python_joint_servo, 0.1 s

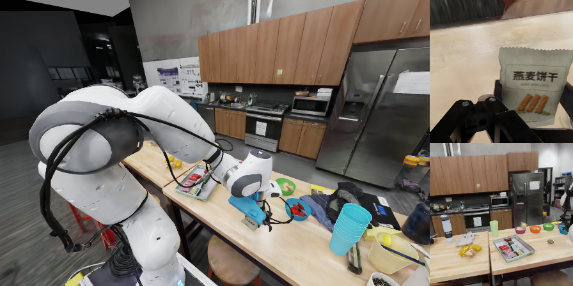R joints -16 -17 -23 -158 -8 143 -17, 307 -228 108, 1 1 -100, 25 97 1, 60. Camera -127 -335 701, 75 49 -44, 52 -85 -5
arm.servo_j([-0.277, -0.302, -0.393, -2.758, -0.138, 2.496, -0.296])
arm.gripper.move(0.060)

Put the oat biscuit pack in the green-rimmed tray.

arm.servo_j([-0.297, -0.321, -0.371, -2.766, -0.163, 2.477, -0.259])
arm.gripper.move(0.020)
